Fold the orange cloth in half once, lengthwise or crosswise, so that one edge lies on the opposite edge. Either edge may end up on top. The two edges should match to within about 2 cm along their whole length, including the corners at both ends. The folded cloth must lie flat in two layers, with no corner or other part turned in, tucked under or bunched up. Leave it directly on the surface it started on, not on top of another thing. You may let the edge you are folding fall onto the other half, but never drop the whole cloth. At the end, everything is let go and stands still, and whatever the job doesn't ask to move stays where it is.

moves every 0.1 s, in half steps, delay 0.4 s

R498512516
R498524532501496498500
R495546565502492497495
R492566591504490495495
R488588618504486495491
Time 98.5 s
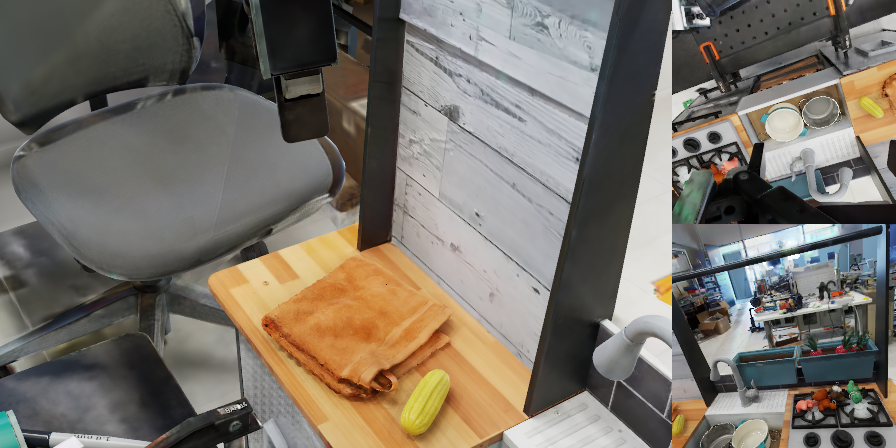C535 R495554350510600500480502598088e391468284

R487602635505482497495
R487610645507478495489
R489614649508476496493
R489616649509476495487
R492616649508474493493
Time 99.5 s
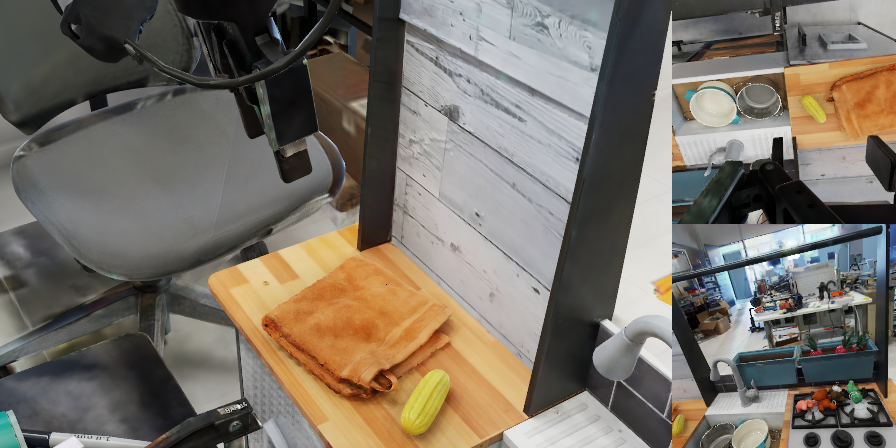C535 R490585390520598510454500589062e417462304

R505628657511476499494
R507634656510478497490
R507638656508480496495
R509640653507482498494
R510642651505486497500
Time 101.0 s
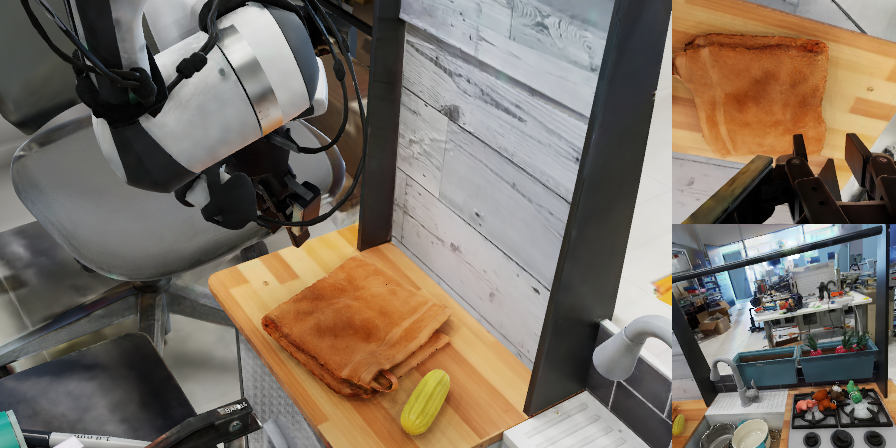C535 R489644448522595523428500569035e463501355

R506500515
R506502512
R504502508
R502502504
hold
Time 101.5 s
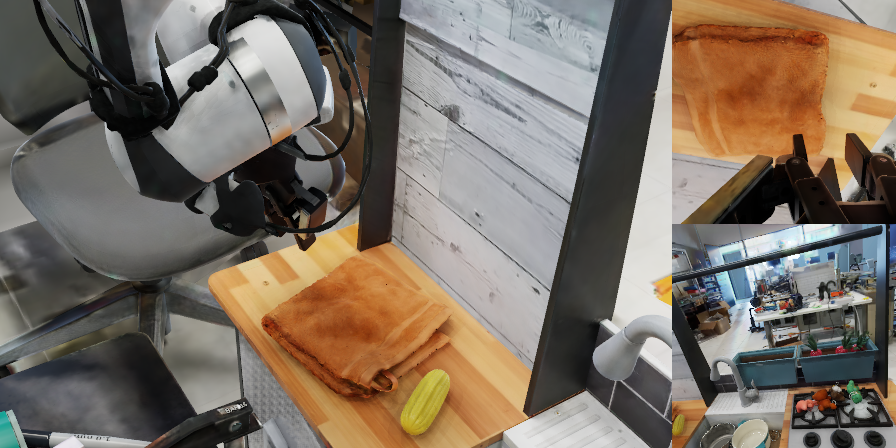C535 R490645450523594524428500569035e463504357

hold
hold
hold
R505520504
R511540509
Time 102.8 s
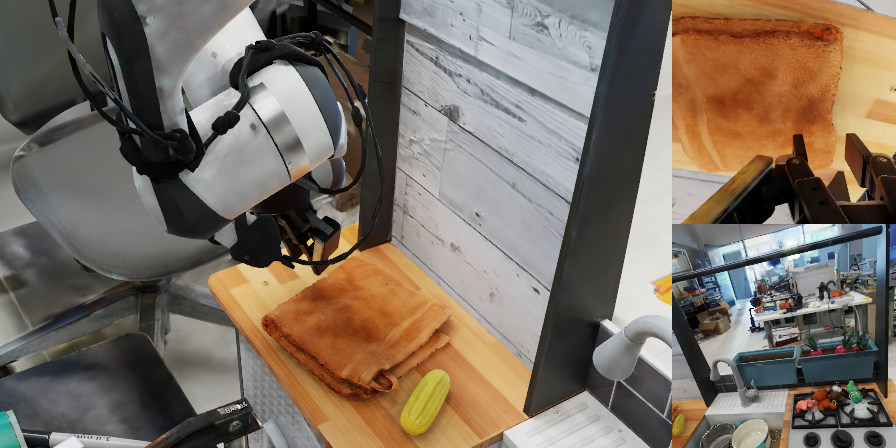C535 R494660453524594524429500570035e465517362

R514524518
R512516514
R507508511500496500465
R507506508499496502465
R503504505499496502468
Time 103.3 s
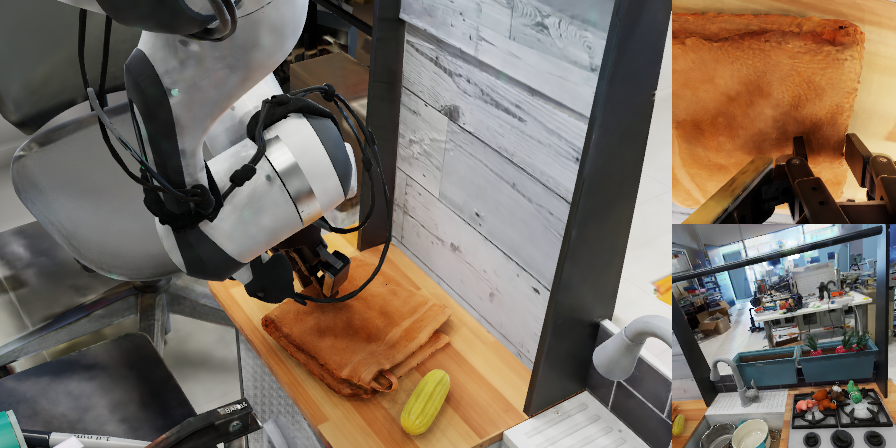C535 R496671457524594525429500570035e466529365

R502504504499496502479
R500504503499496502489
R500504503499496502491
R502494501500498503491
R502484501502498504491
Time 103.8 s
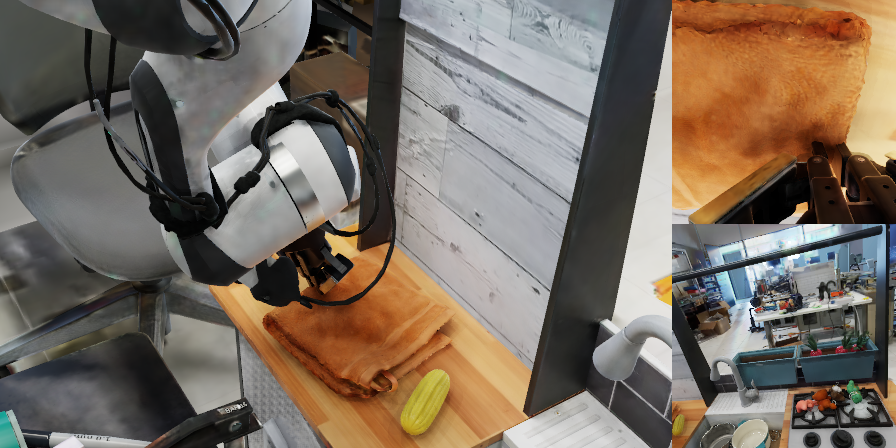C535 R497672458524594525429500570009e467532365

R503464500507500508491
R505444494510500513491
R514424483517500521491
R516408470523500529491
R524406450527500534491
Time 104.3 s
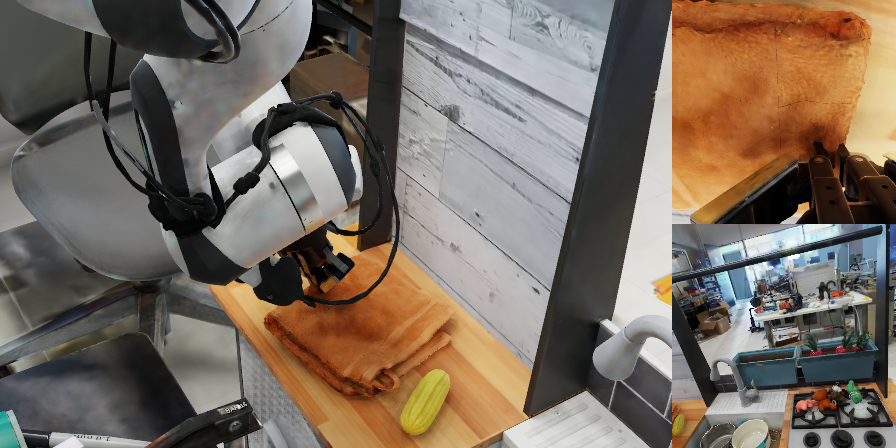C535 R498672459523594526428498569009e468531364

R527410437528498535491
R520428439524498531491
R509444446519496525491
R489462466512496517491
R474474485506496512491
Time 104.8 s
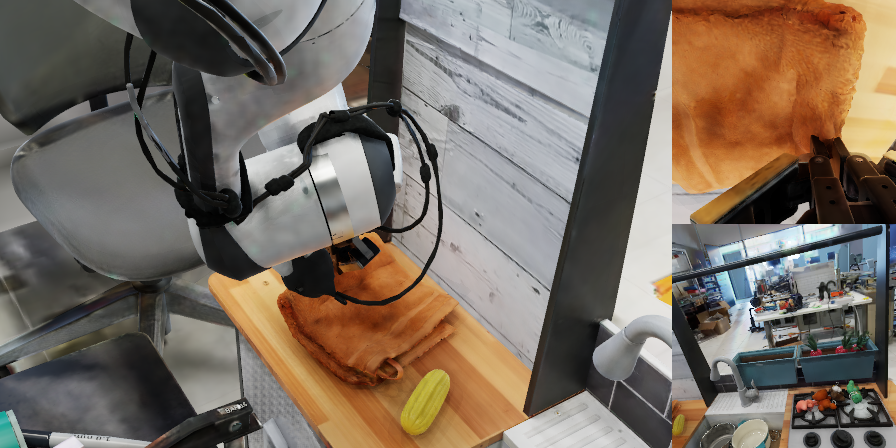C535 R504660457510591541430477568009e478528354

R466484498502496507491
R468488502501496506491
R472490500
R478490498
R484492495
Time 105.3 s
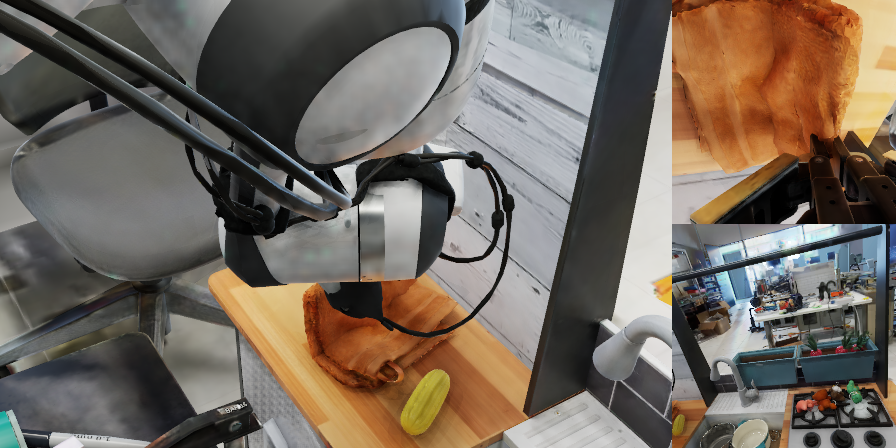C535 R509655451501588548433465565009e490526340

R493492492
R499494492
R503494492
R502494494
R501494496
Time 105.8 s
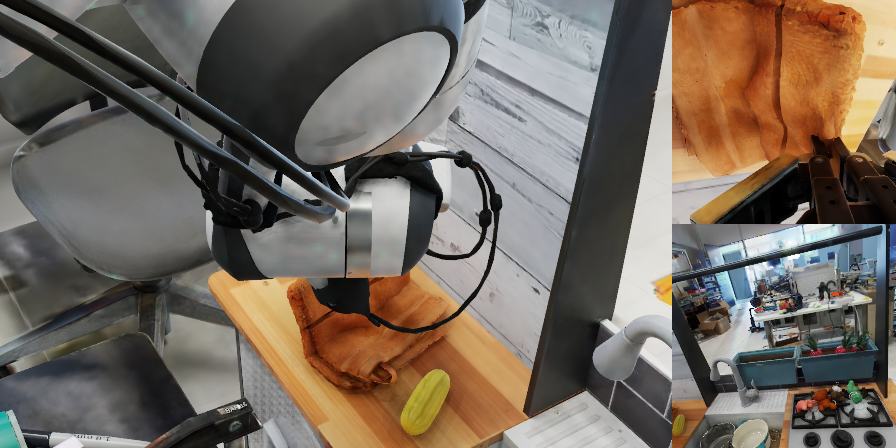C535 R505654452499587549433463564009e490526340

R500496497
hold
hold
hold
hold
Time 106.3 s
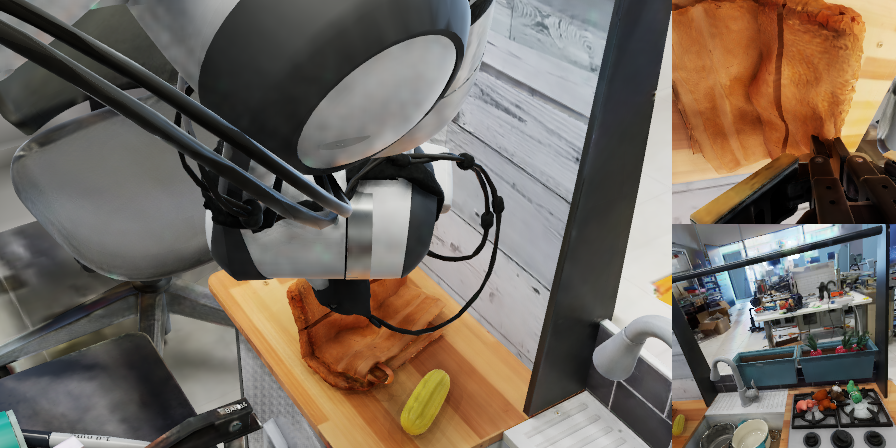C535 R505653451498587549433463564009e490526339

hold
hold
hold
hold
hold
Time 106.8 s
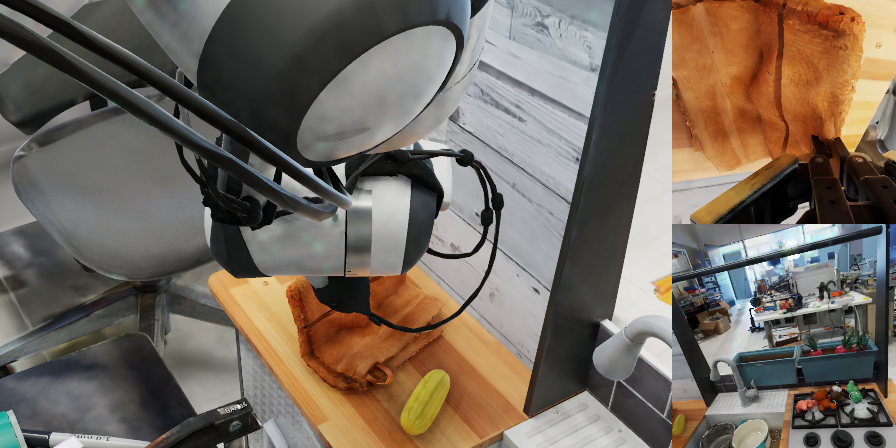C535 R505653450498587548432463564009e491525338

R513500490508502509491
R527498478516502515491
R544502461529500528491
R557510448539498538491
R564524448546500542491
R569530458552502541491
R560538476548504533491
R553544494543506526491
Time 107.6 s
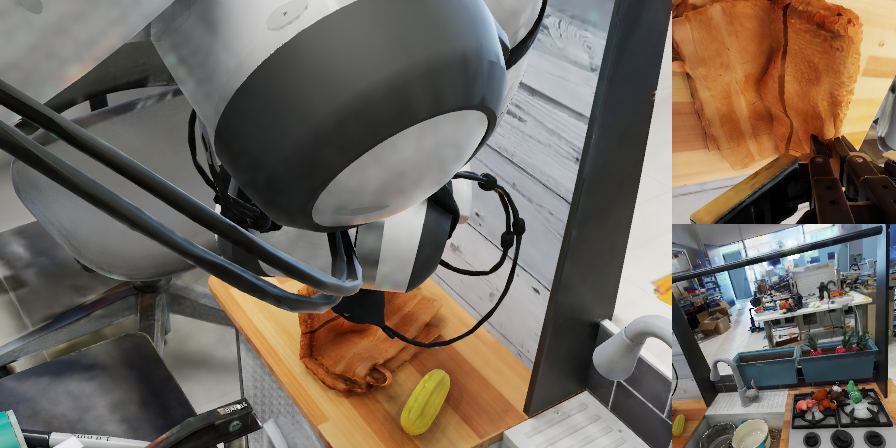C535 R509654444490585551436455563009e496532326

R545546510527506511491e484604472
R540546517513506500491e491550518
R536538519500506487491
R537532514490504477491
R534524509489504479491
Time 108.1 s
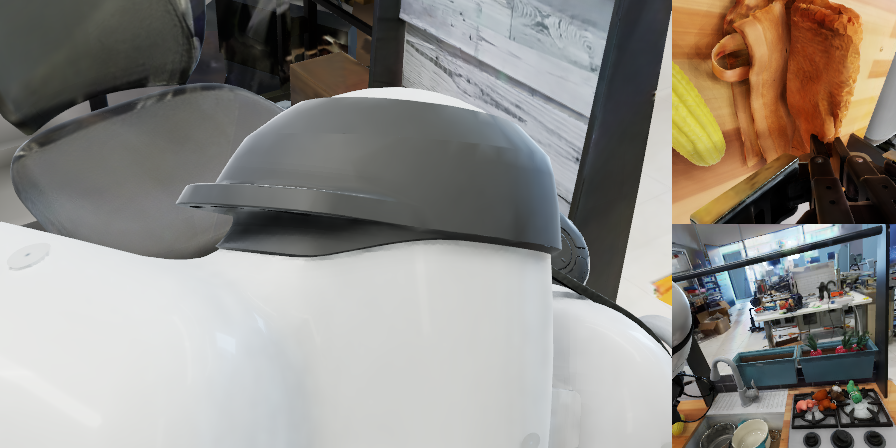C535 R517661433474570567448432551009e502555300

R535514505492506484491e504464547
R534504502496508489491
R534502499497508490491
R531502496499506492491
R528504497501506493491
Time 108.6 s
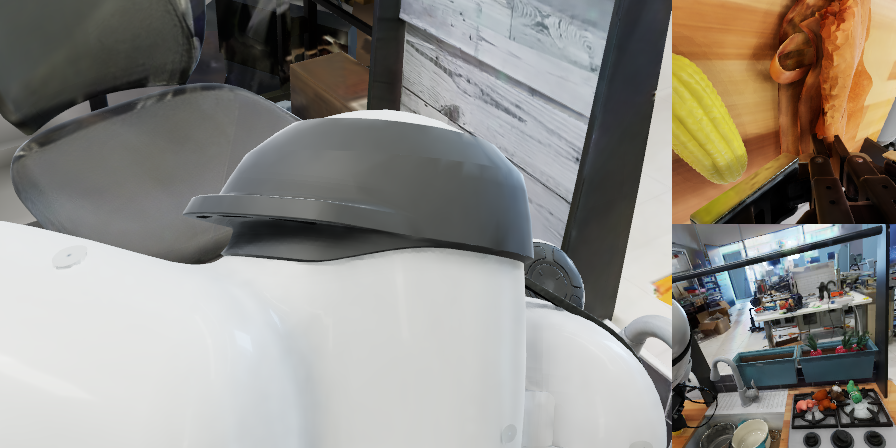C535 R518667435477572565444435552009e502558303

R521504499501504496491
R513504500
R506502502
R503502502
hold
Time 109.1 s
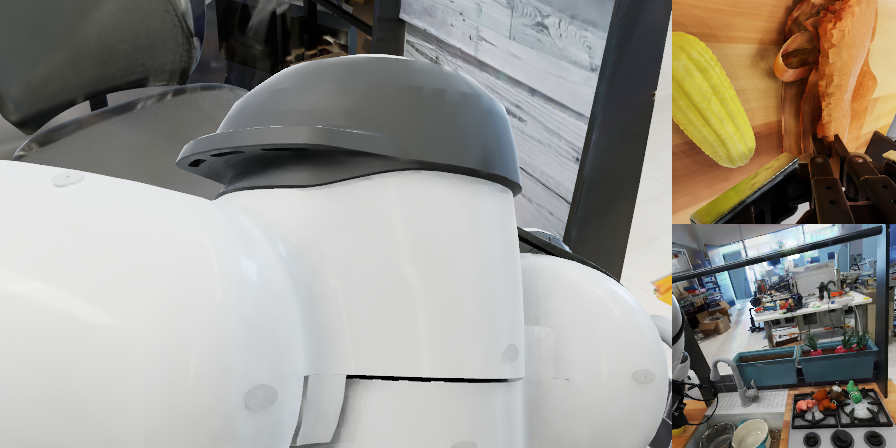C535 R521667434480574565443438554009e502555306

hold
hold
hold
hold
R499502502500500500516
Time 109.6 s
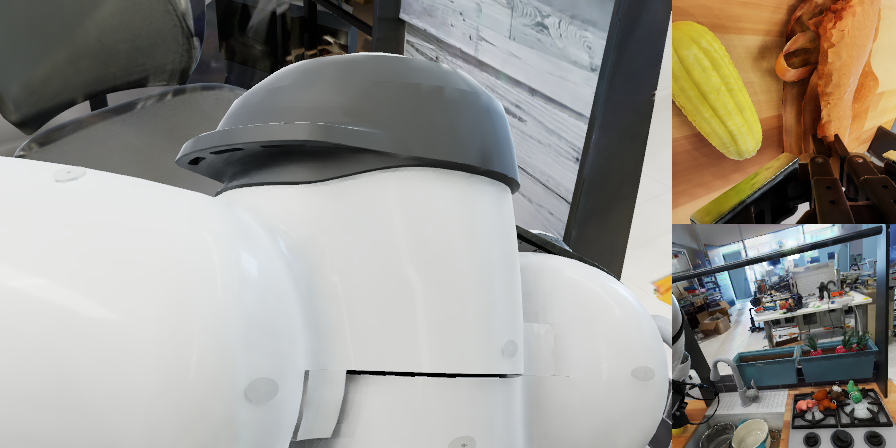C535 R522667434481574565443438554009e502555306

R499502502500500500516
R499502502500500500515
R499500502500500500506
hold
hold
hold
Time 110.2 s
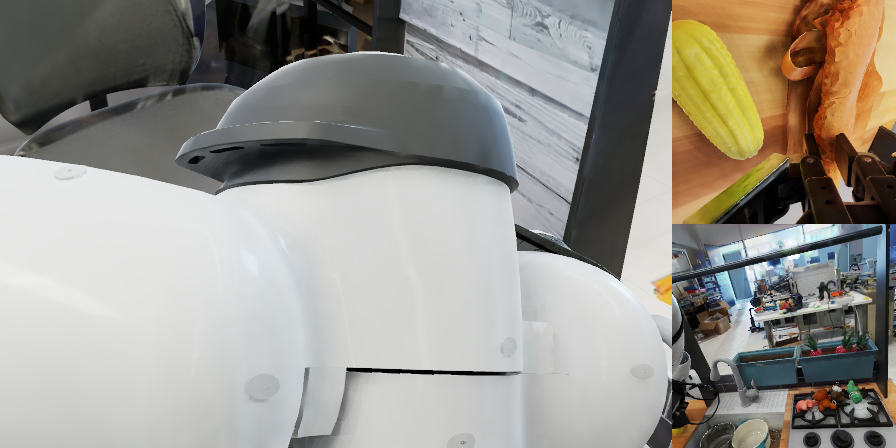C535 R523667434481574565443438554025e502555307

hold
hold
hold
hold
R501486496
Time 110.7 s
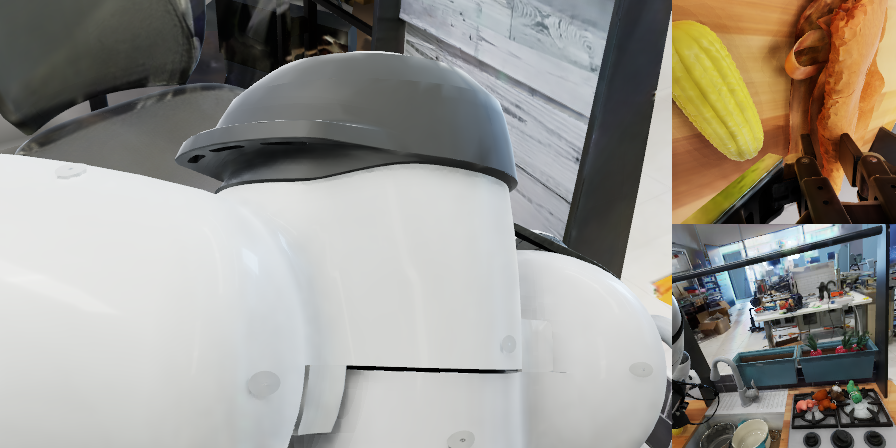C535 R522667434481574565443438554024e502555307

R502474491
R493444477498500499511
R483414464495500496511
R469390450489500494508e505348481
R458378434485500490500
R453390427480500489500
R452404426477500490500
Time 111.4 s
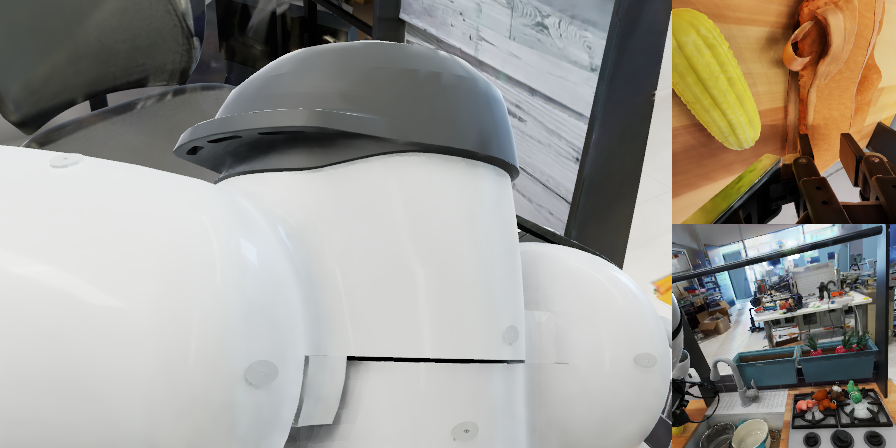C535 R523663435483574566442439554036e502549307

R458434436479500491500
R467456448482500494500
R477478461487502497500
R482490471491502498500
R487498477
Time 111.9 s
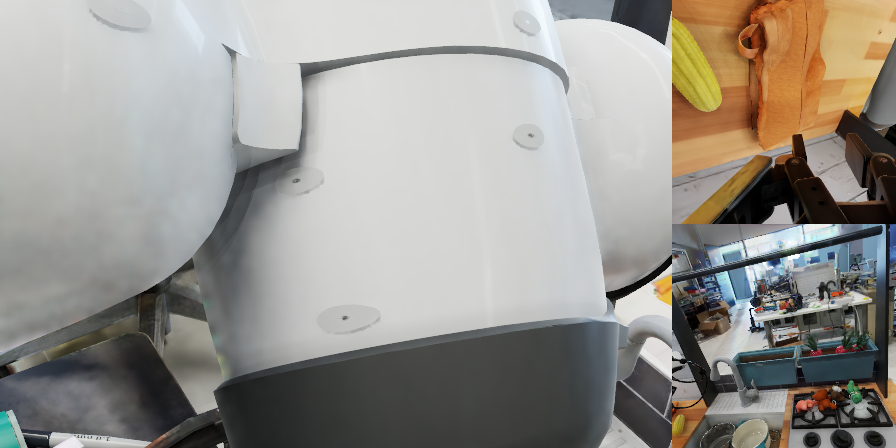C535 R518644429488578561438446557036e502528306

R486502482
R488500486
R487500487
R490498490
R493498492
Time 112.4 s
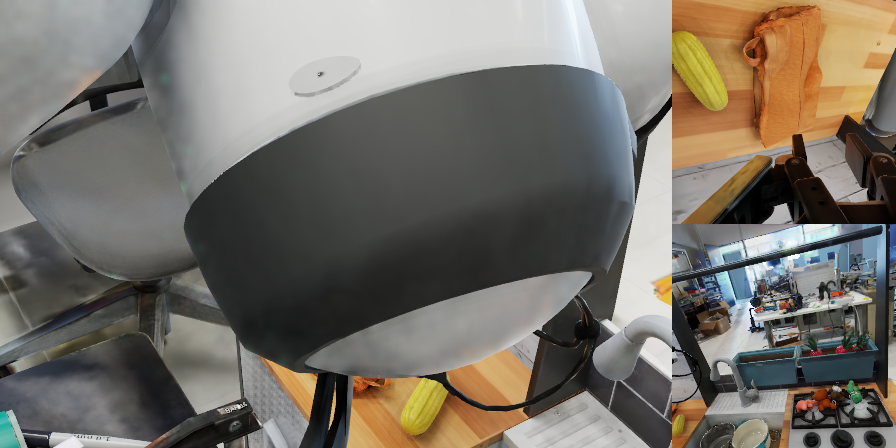C535 R517641425490581558436450559036e499518308

R497498495
hold
hold
hold
hold
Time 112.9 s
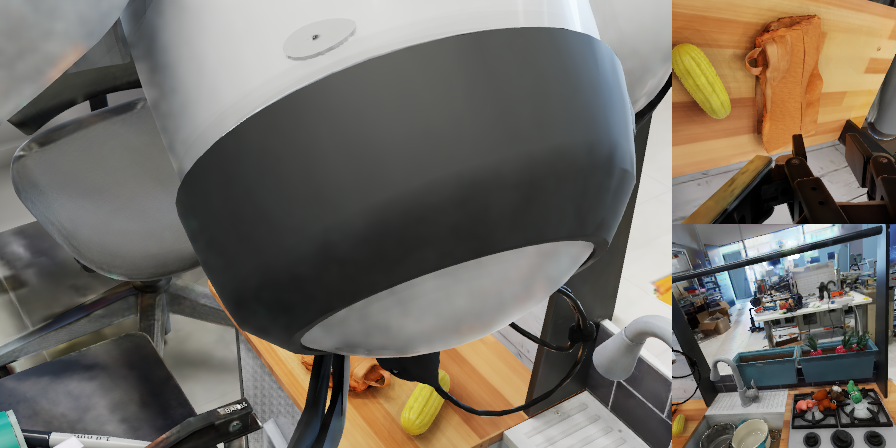C535 R516641424490582557437450560036e499517308

hold
hold
hold
hold
hold
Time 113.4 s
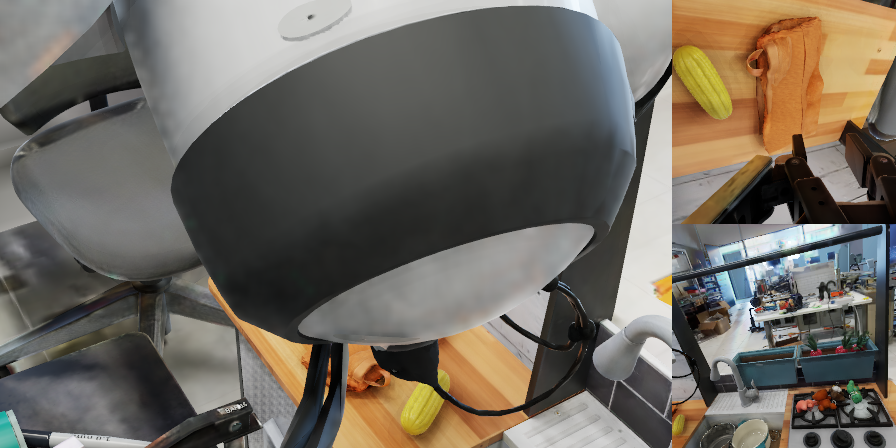C535 R515641423490582557437451560036e499516308

hold
hold
hold
hold
hold
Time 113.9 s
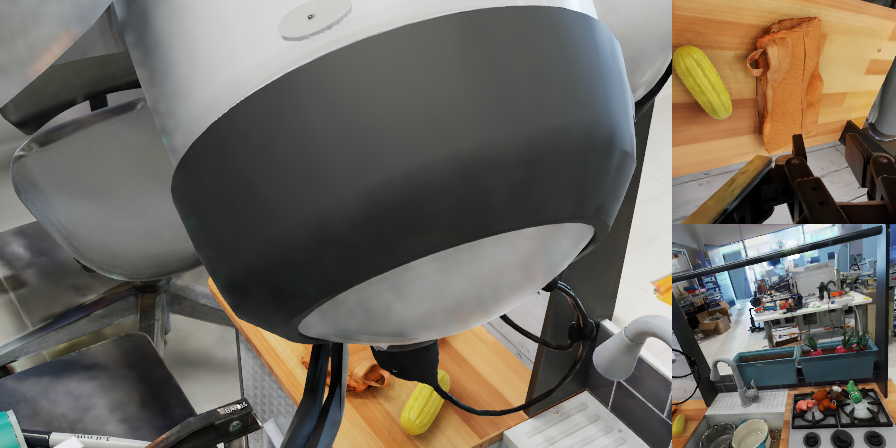C535 R515641423490582557437451560036e499516308

hold
hold
hold
hold
hold
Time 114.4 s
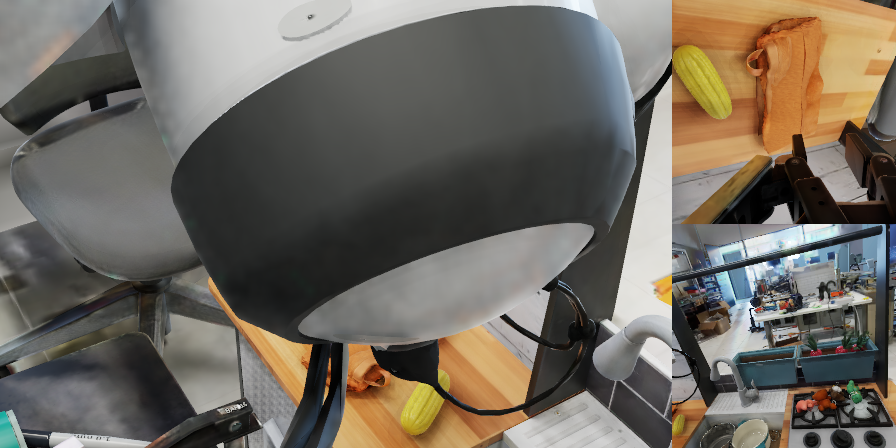C535 R515641423490582557437451560036e499516308

done
